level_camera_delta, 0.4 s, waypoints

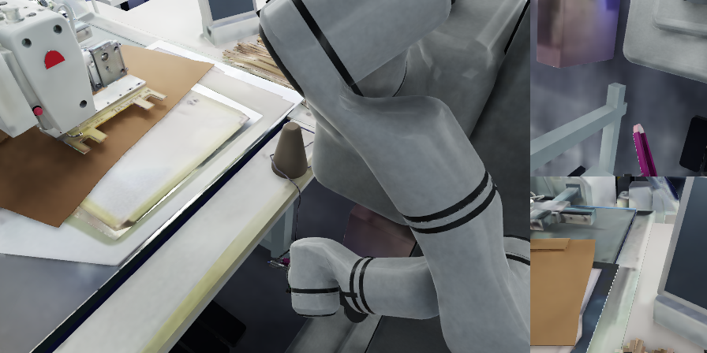R 5 416 963, -77 59 26, 34 3 94, 62. L 66 716 433, 2 83 56, -36 53 -77, 62. Camera 554, 0 72 70, 100 0 0

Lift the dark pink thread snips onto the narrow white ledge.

L503510505498504505500
